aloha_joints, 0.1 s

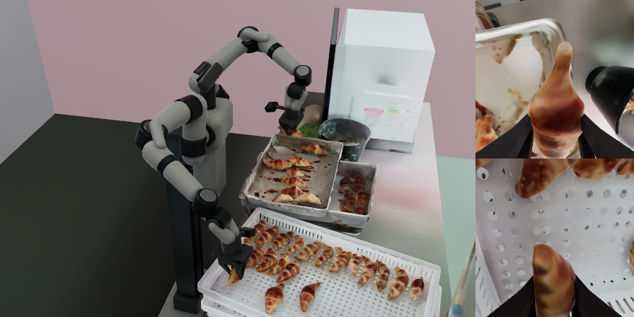R joints -93 98 -96 -82 3 -14 -60, 302 -569 253, 16 -8 -98, 97 -20 17, 25. L joints -123 45 -101 -100 6 -66 -78, 326 133 339, -3 30 -95, 27 92 28, 36. Torso joints 707. Base. Camera 563 -1493 1318, -22 79 -56, 96 27 0
[-2.147, 0.782, -1.761, -1.748, 0.109, -1.155, -1.368, 0.40, -1.617, 1.713, -1.676, -1.439, 0.055, -0.248, -1.043, 0.28, 0.707, 0.000, 0.000, 0.000]

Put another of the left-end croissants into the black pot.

[-2.147, 0.782, -1.761, -1.748, 0.109, -1.155, -1.368, 0.39, -1.610, 1.713, -1.678, -1.439, 0.055, -0.248, -1.028, 0.26, 0.707, 0.000, 0.000, 0.000]
